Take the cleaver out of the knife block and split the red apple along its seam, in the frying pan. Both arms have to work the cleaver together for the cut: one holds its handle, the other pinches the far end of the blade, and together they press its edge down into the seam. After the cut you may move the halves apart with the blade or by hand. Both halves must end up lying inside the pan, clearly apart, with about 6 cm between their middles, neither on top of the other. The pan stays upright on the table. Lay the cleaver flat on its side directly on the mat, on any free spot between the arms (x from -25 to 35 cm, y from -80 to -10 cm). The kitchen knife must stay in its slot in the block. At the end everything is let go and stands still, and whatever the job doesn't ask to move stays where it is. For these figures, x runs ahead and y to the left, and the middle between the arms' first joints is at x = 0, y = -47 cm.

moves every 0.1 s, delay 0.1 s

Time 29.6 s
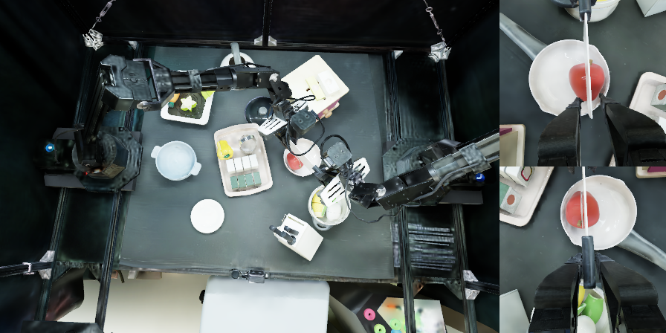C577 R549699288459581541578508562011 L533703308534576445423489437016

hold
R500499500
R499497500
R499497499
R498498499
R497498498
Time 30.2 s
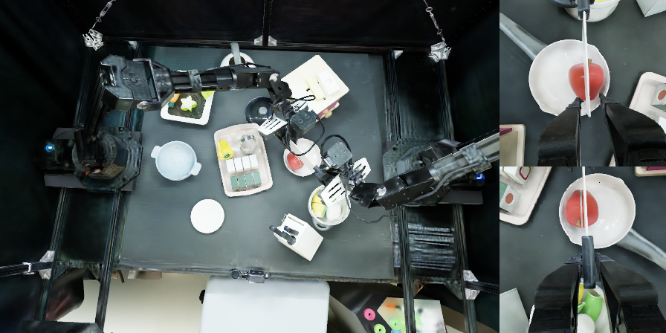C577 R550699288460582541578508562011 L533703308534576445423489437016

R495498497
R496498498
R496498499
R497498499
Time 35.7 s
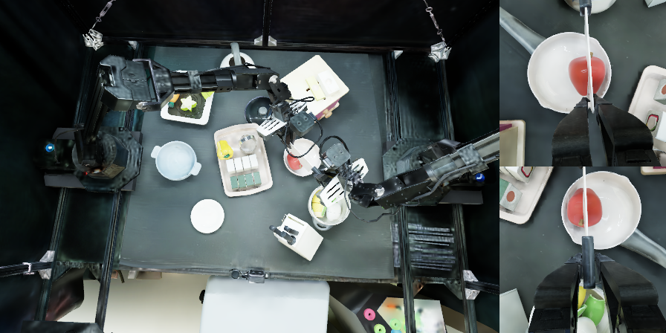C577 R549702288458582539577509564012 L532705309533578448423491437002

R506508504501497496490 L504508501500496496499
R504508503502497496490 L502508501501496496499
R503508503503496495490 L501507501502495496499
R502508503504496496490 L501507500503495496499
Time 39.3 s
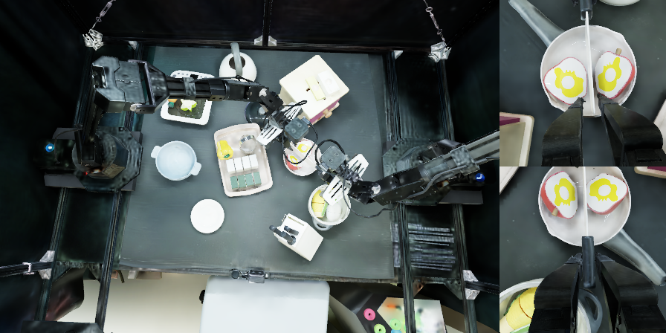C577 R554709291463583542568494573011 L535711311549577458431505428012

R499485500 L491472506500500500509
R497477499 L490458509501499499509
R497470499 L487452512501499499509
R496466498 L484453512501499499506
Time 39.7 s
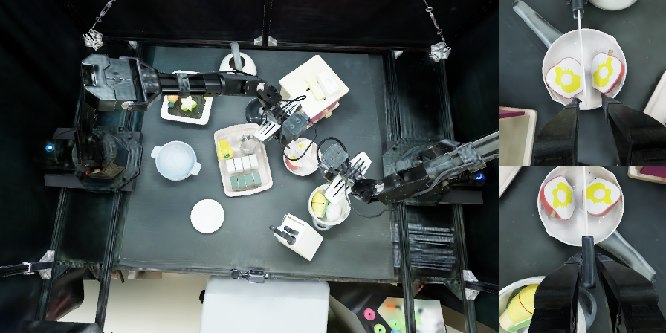C577 R555704292464583542568492573011 L532704312547577458430504429020

R496465498 L474455513
R496464498 L464457513
R504476502500506499490 L460465513
R512487505501511497490 L460471511
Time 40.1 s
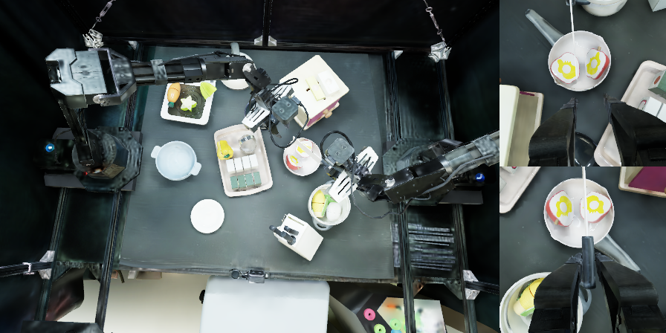C577 R555694292465583543569492572011 L524690316548577458430505429025

R517494507501513496490 L461477510
R518495506501513496490 L461479509
R518496506501513496490 L461479510
R518496506502513496490 L461479510
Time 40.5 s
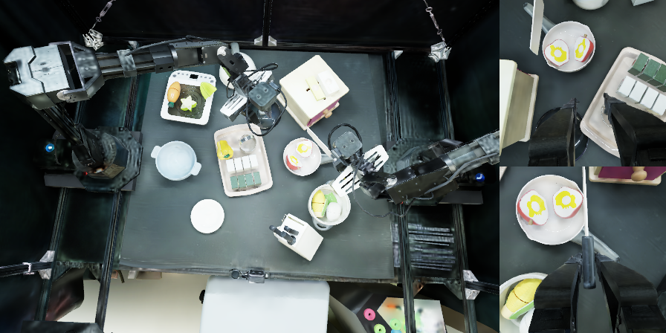C577 R562693296478584549579486560011 L511681320548577459431505428025

R522496509502516495490 L474487506
R526497511502518493490 L487495502
R525499514503520492490 L495500499
R524500518503521492490 L497501499
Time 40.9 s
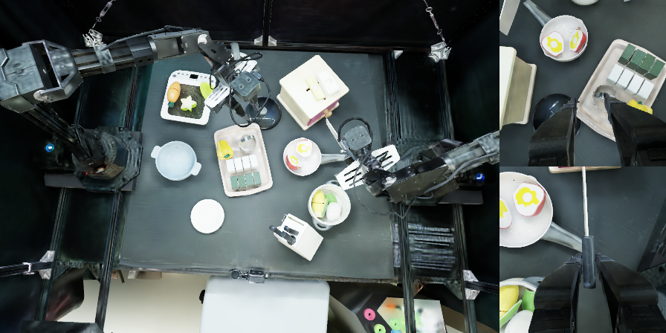C577 R571692299495584554588477543011 L503676322549577459431505428025

R520505524503519493490 L497501500
R516508530503517494490
R514510530502514494490
R511513532502513494490
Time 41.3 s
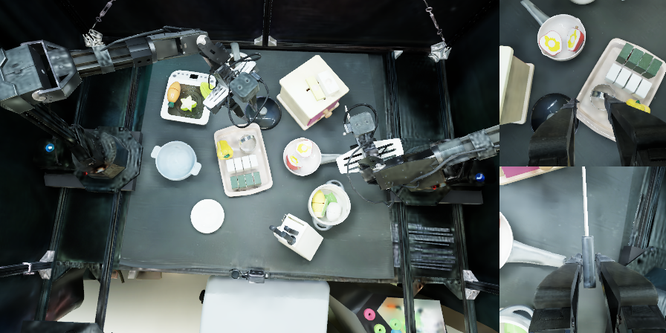C577 R579694308515582556593469521011 L503677322548577459431505428025

R509515535502512494490
R508516536503512494490
R505520533503511495490
R503522527502509495490
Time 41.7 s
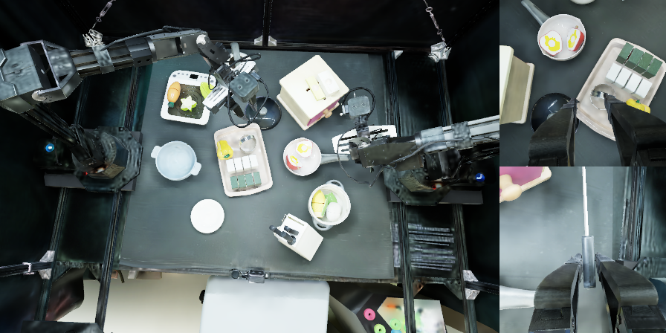C577 R582699320529579554592462506011 L503677322548577459431505428025

R502520520501507497490
R499518513501505498490
R496517508501503499490
R495515505
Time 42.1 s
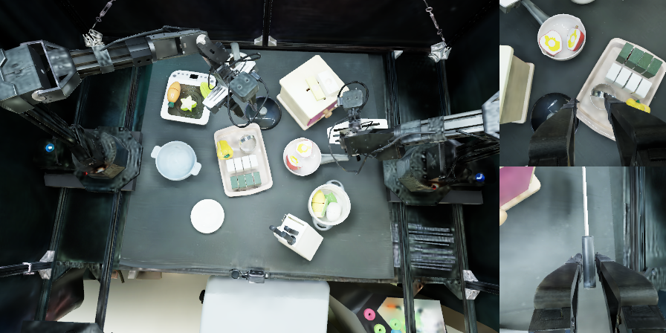C577 R583706326537577551590457499011 L503677322548577459431505428025

R495512504501501500490
R495509503
R495508503501502501490
R496507502
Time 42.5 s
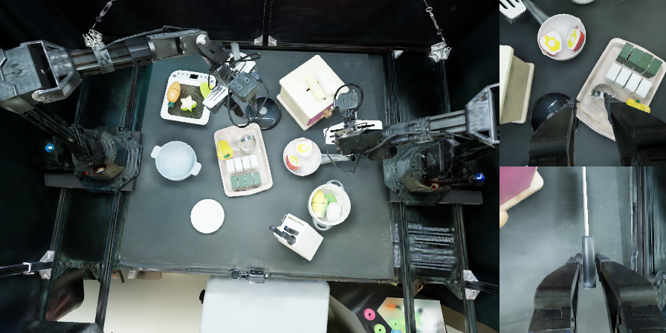C577 R583711327539577551590456498011 L503677322548577459431505428025

R497507501
R497507501
R498505501
R499502501
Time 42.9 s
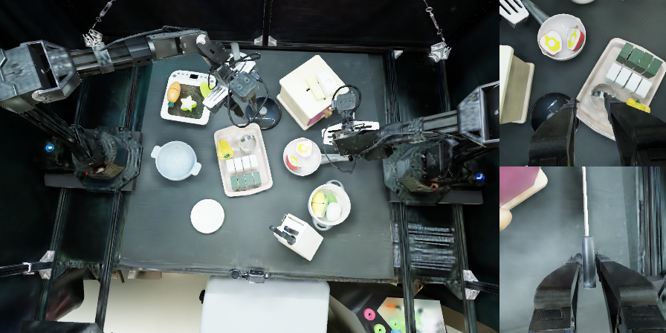C577 R582714328539577551590457497011 L503677322548577459431505428025

hold
hold
hold
R499501500501500500514
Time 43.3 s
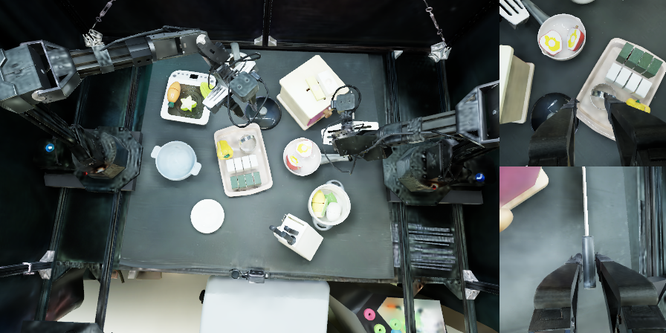C577 R582714328538577551590457497011 L503677322548577459431505428025

R498501500501500500506
R497502500500500500507
R496502500
R495502500500500500508
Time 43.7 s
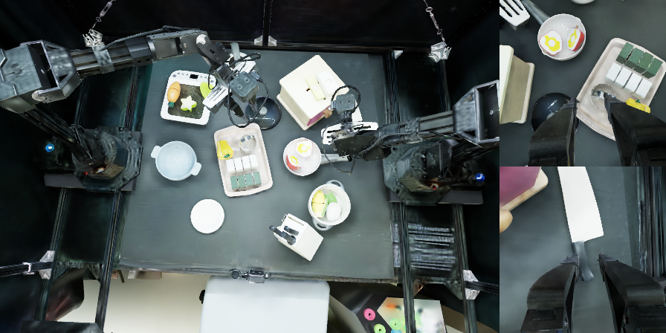C577 R582714328539576552590457496019 L503677322548577459431505428025

R495501500500500501507
R496492499
R497484500
R498477499
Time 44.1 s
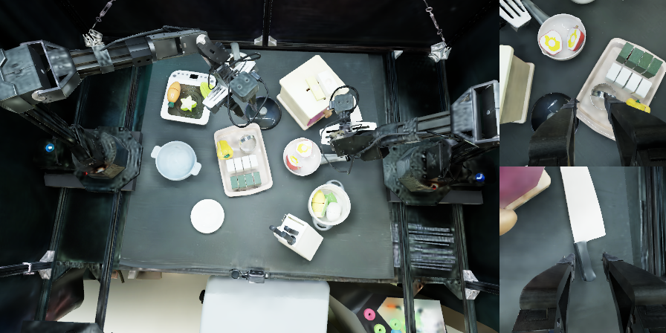C577 R581714328539576552590456496026 L503677322548577459431505428025

R499475498
R502472496
R504470494
R508468490
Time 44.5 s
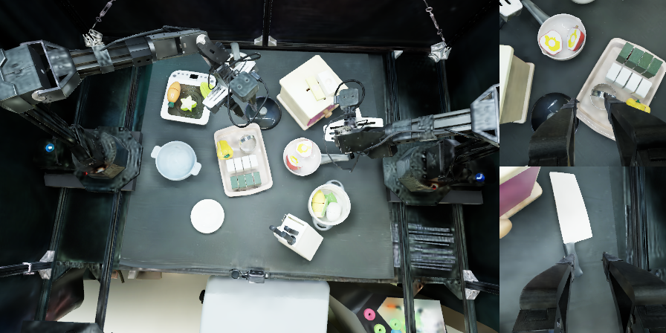C577 R583706328540576551590456495026 L503677322548577459431505428025

R511467488
R513466486
R516466486
R510478490
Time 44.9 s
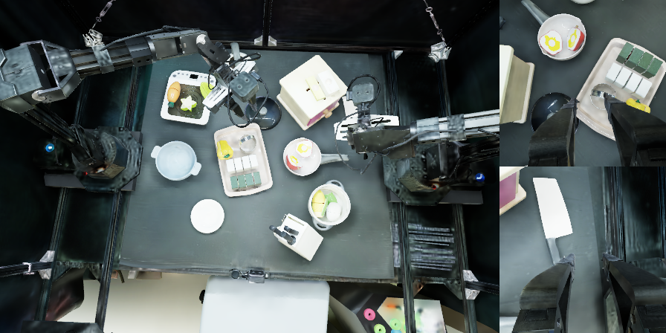C577 R587694324539576551590457494026 L503677322548577459431505428025

R504490494
R500497497
R499498498
R499499498
